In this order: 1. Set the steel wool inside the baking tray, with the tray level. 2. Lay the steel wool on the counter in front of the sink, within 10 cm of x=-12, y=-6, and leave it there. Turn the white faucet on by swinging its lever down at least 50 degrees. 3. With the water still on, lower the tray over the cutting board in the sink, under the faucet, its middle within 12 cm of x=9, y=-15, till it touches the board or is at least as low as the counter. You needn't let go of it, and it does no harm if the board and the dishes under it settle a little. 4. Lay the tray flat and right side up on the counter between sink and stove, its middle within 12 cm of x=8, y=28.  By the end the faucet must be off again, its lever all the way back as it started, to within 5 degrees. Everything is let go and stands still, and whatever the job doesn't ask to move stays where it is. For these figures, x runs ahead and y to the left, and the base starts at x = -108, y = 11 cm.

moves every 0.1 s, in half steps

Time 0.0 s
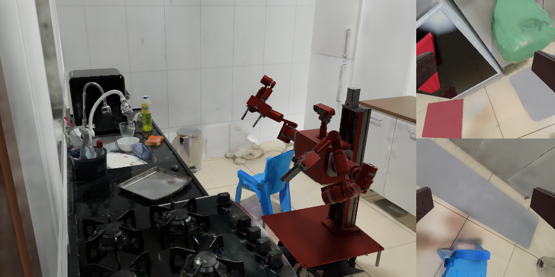C520 R565689847445581480429466561094e581675899 L587688629426561473501541591094e648689604 E500512

R500486500e500486500 L500486500e500486500 B500500498
R501474503e500472500 L500472500e500472500
R501468503e499464502 L500464500e498466499
R501470503e496460505 L502464501e497464497
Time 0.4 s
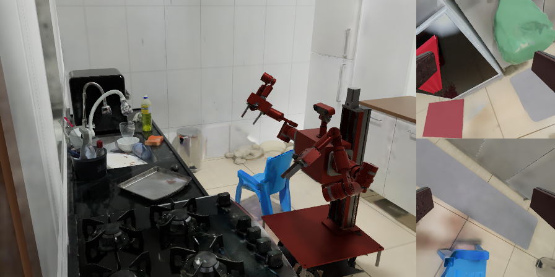C520 R565684847444580480429466561094e582671898 L587684628426561473500540591094e649686604 E500512

R501466503e494456504 L501462503e497460497
R501464503e497458503 L499464502e499462497
R501464503e497460503 L500464500e499462497
R501468503e496460505 L500464500e497464497
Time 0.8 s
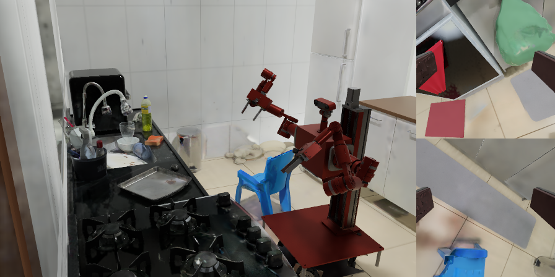C520 R565676847444581480428466561094e582663898 L587676629426561473500541591094e649678604 E500512

R501466503e496458505 L500462500e496460499
R501466503e497460503 L500462500e498462499
R502468501e494460504 L501464503e497462497
R501466503e496456505 L501462503e497460497
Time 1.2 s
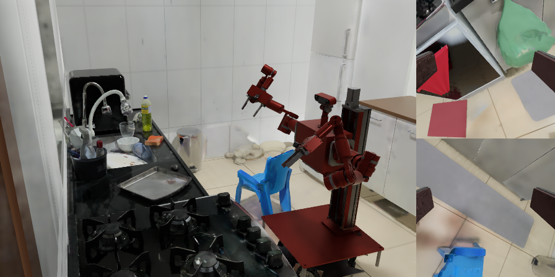C520 R565669847444581480428466561094e582656898 L587669629426561473501541591094e649670604 E500512

R501466503e496460505 L500462500e499462497
R501466503e497460501 L500462500e498462499
R501468503e496462505 L500464500e496464499
R501464503e496458505 L500462500e497460497
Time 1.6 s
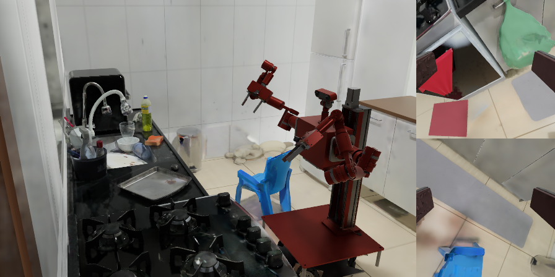C520 R565663847444581480429466561094e582650898 L587663628426561473500540591094e649665604 E500512

R501468503e494458504 L502464501e497462497
R501464503e494456506 L500462500e497460497
R501466503e496458505 L499464502e497460497
R501466503e497460503 L499464502e498462499
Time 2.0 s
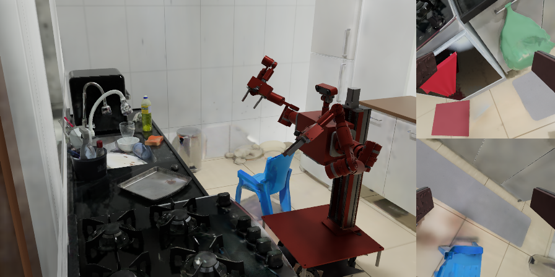C520 R565656847444581480428466561094e582643898 L587656628426561473500541591094e649657604 E500512

R501468503e496460505 L502464501e497462497
R501464503e496456505 L502462501e497460497
R501466503e497458503 L500462500e496462499
R501468503e494460504 L500464500e497462497
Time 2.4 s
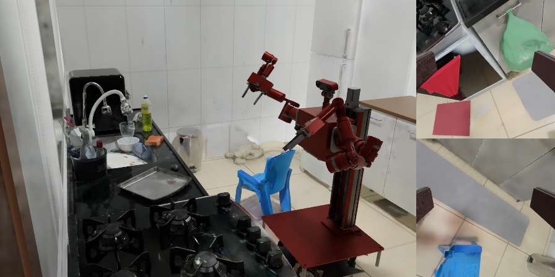C520 R565648847444581480428466561094e582636898 L587648629426561473500541591094e649650604 E500512

R501466503e494456504 L500462500e497460497
R502466501e497458503 L499462502e496460499
R501466503e497460503 L499462502e498462499
R501468503e496460505 L502464501e499462497
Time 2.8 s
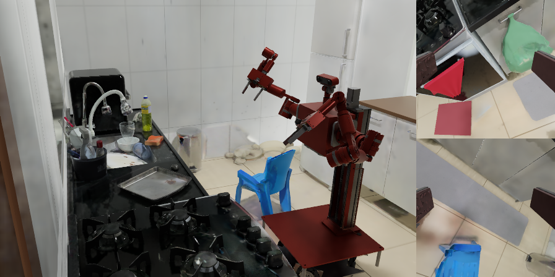C520 R565641847444581480428466561094e582629898 L586641629426561473500541591094e649643604 E500512

R501464503e496458505 L502462501e499460497
R501464503e497458503 L500462500e498462499
R501468503e496460505 L500464500e496464499
R501466503e494458504 L499462502e497460497
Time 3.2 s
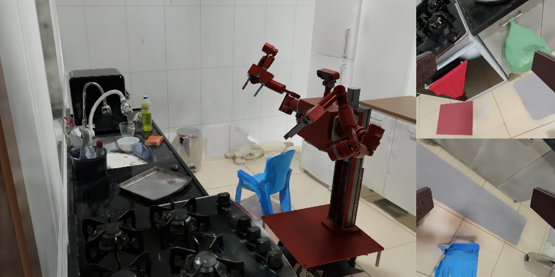C520 R565634847444581480428466561094e581621898 L587634628426561473500541591094e649635604 E500512

R501466503e497458503 L499462502e499460497
R502468501e496458505 L502464501e497464497
R501464503e494456504 L500462500e497462497
R501476503e497468503 L500474500e497472497
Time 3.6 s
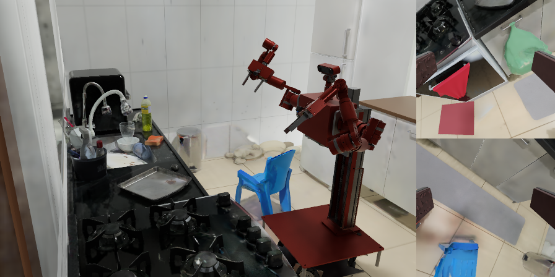C520 R565627847444581480428466561094e581615898 L586627629426561473501541591094e649629604 E500512

R501490503e497484503 L500488500e498486499
Re497494503 Le498496499
Re497496503 Le498496499
Re497496503 Le498496499
Re499496504 Le498496499
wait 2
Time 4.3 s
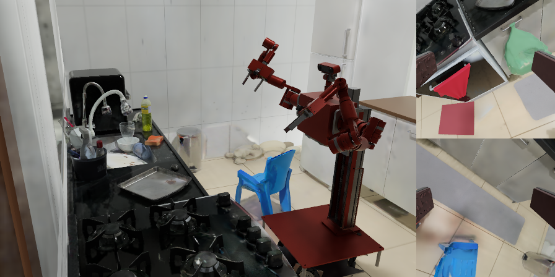C520 R565627847444581480428466561094e581614898 L586627629425561473501541591094e649628604 E501514

hold
hold
E556638
E556638
E522595
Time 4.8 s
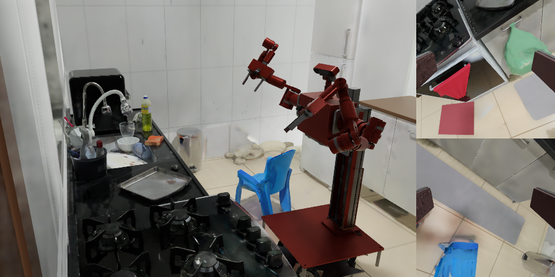C520 R565627847444581480428466561094e581614898 L586627629425561473501541591094e649628604 E511534

E502528
hold
hold
B505499500
B510498500
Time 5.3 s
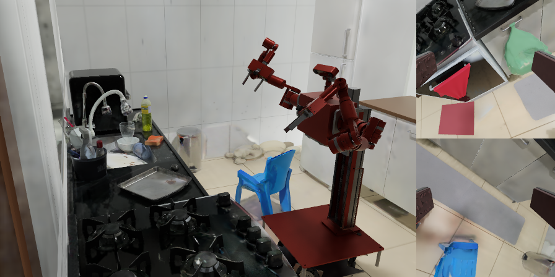C520 R565627847444581480428466561094e581614898 L586627629425561473501541591094e648628604 E511539

B514497500
B517496500
B518495501
B518495501
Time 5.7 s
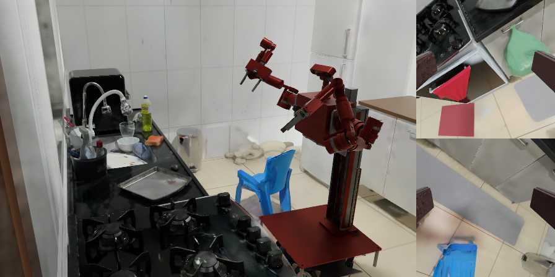C520 R561627846444581480428466561094e577614898 L583627628425561473501541591094e645628603 E511539

B518495500
B518495500
B518495500
B518495500
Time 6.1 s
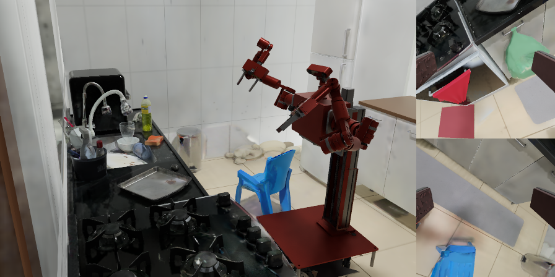C520 R556627846444581480428466561094e572614897 L577627628425561473501541591094e639628603 E511539

B518495500
B518495500
B518495501
B517495501
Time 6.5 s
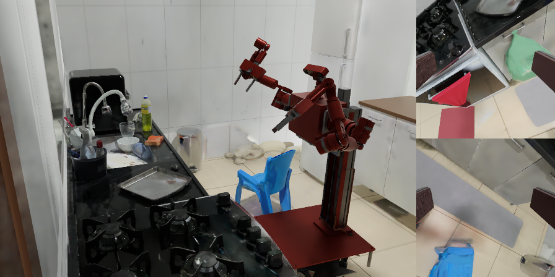C520 R551627846444581480428466561094e567614897 L572627627425561473501541591094e634628603 E511539

B517495500
B517495500
B518495500
B518495500
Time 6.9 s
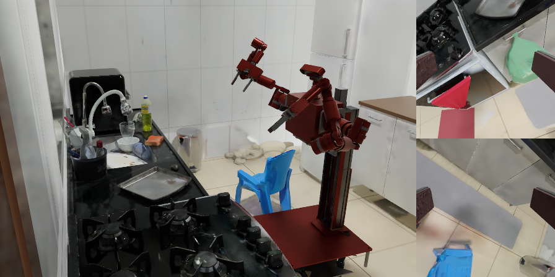C520 R546627845444581480428466561094e562614896 L567627627425561473501541591094e630628602 E511539

B518495500
B518495500
B518495501
B518495501
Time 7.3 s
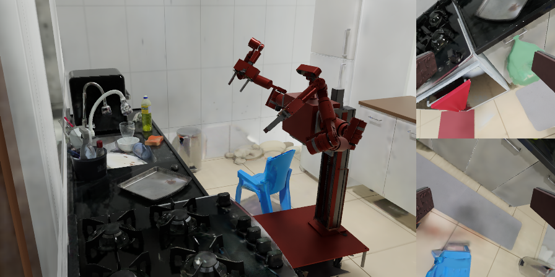C520 R541627845444581480428466561094e557614896 L562627627425561473501541591094e625628602 E511539

B518495500
B518495500
B518495500
B518495500
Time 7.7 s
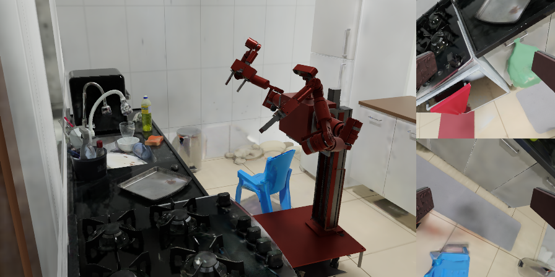C520 R536627845444581480428466561094e552614896 L557627626426561473501541591094e620628601 E511539

B517495501
B517495500
B517496500
B518496501
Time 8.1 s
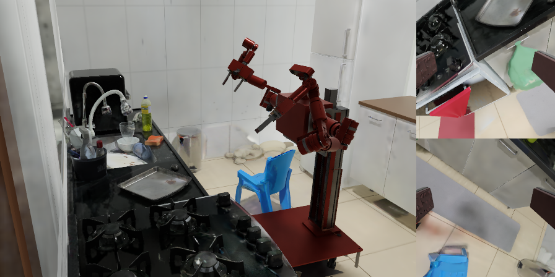C520 R531627844444581480428466561094e548614895 L553627626426561473501541591094e615628601 E511539

B518496500
B518495500
B518495500
B518495501
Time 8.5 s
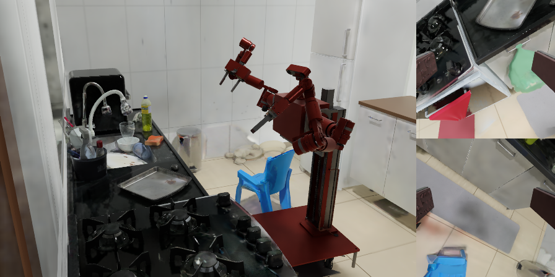C520 R526627844444581480428466561094e543614895 L548627625426561473501541591094e610628601 E511539

B518495501
B518495500
B518495500
B518495501
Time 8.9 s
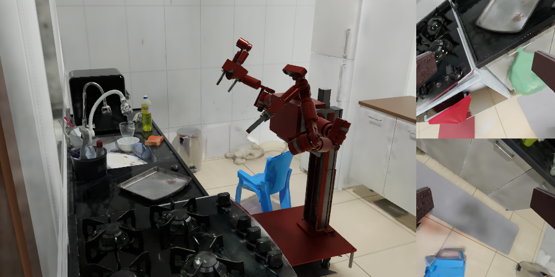C520 R521627843445581480428466561094e538614894 L543627625426561473501541591094e605628600 E511539

B518495500
B518495500
B517495501
B517495500
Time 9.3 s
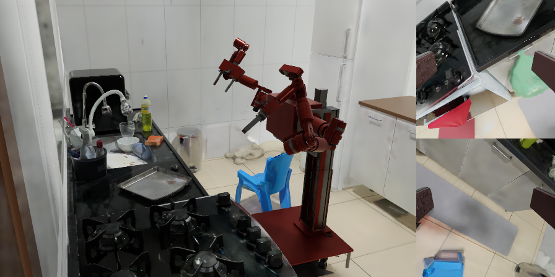C520 R517627843445581480428466561094e533614894 L539627625426561473501541591094e601628600 E511539

B517495500
B518495501
B518495501
B518495500
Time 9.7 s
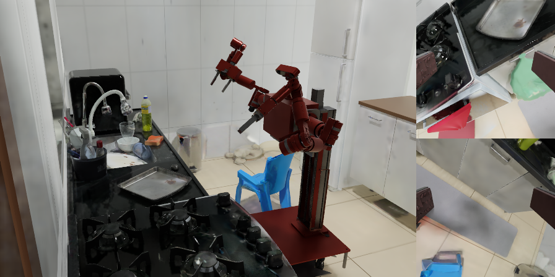C520 R511627842445581480428466561094e528614893 L533627624426561473500541591094e596628599 E511539

B518495500
B518495500
B518495501
B518495500
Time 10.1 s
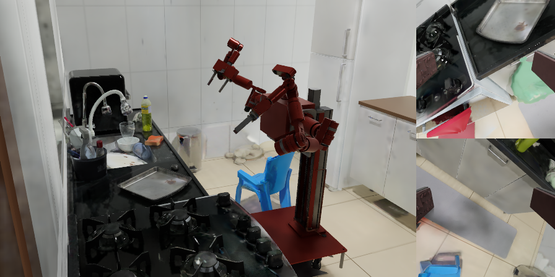C520 R506627842445581480428466561094e523614893 L529627624426561473500541591094e591628599 E511539

B518495500
B518495501
B518495501
B517495500
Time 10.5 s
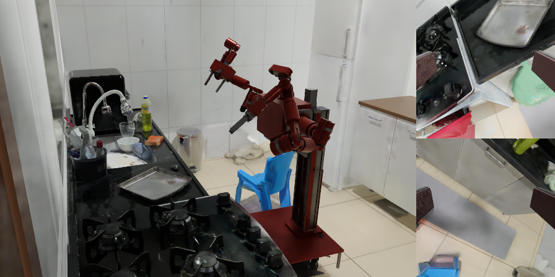C520 R501627841445581480428466561094e518614893 L524627623426561473500541591094e586628599 E511539

B517495500
B517495500
B518495501
B518495501
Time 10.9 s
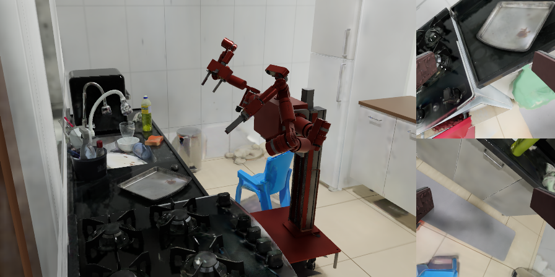C520 R497627841445581480428466561094e513614892 L519627623426561473500541591094e581628598 E511539

B518495500
B518495500
B518495500
B518495500
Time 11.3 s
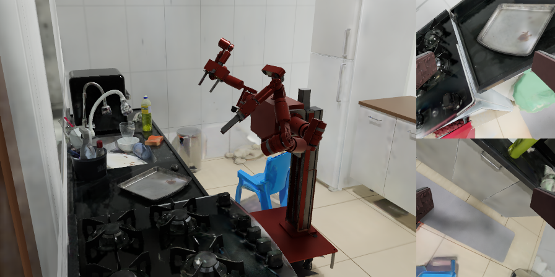C520 R492627841445581480428466561094e508614892 L514627622426561473500541591094e577628598 E511539

B518496501
B518496501
B518495500
B517495500
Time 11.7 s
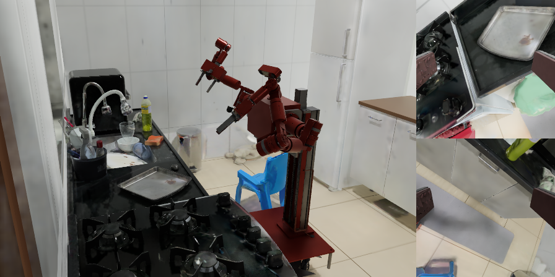C520 R487627840445581480428466560094e503614891 L510627622426561473500541591094e572628597 E511539

B517495501
B517495501
B518495500
B518495500
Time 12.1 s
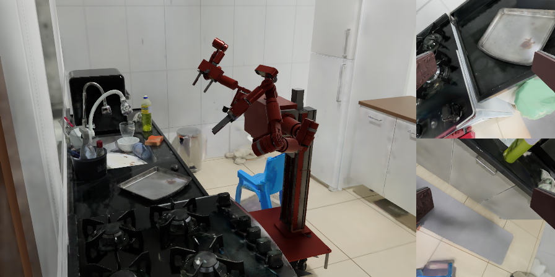C520 R482627840445581480428466560094e498614891 L505627621426561473500541591094e567628597 E511539

B518495500
B518495501
B518495501
B518495500
